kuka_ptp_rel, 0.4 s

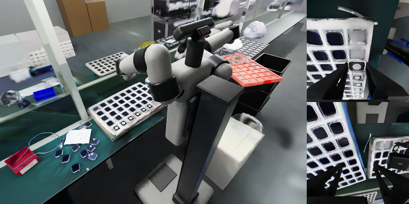R joints -6 104 -6 -124 -49 -64 -27, 320 -331 190, 0 13 -99, 2 99 13, 83. L joints -64 -9 -90 -79 53 70 -11, 319 -132 96, 1 0 -100, -100 0 -1, 43. Camera -308 476 791, 56 -52 -64, -68 -73 0

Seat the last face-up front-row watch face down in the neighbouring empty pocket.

R: PTP_REL {A1 0.11, A2 0.12, A3 0.61, A4 -1.21, A5 2.41, A6 0.67, A7 -6.17}
R: GRIP(89.9)
L: PTP_REL {A1 0.33, A2 -0.65, A3 -1.21, A4 1.44, A5 0.30, A6 -1.49, A7 0.16}
L: GRIP(0.0)
